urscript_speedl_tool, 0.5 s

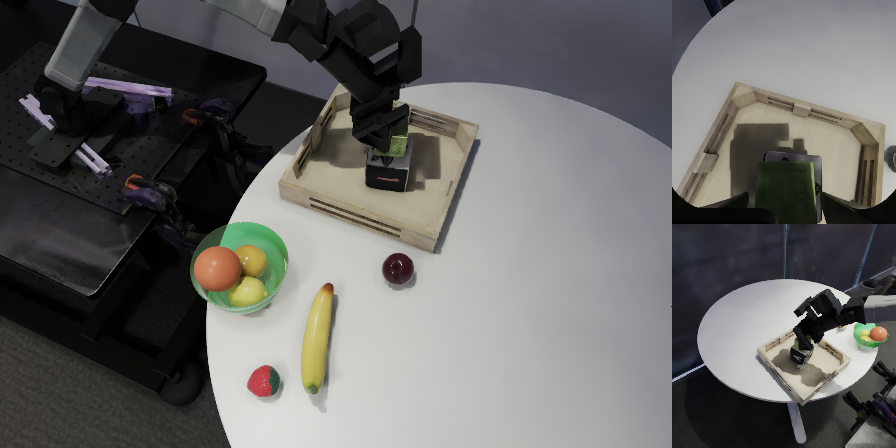R 83 652 598, 66 75 -6, -9 0 -100, 74. Camera 770, 0 85 53, 100 0 0

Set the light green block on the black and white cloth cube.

speedl(in_tool([0.070, 0.000, -0.145, 0.00, 0.03, 0.00]), a=5)
rq_move(0)
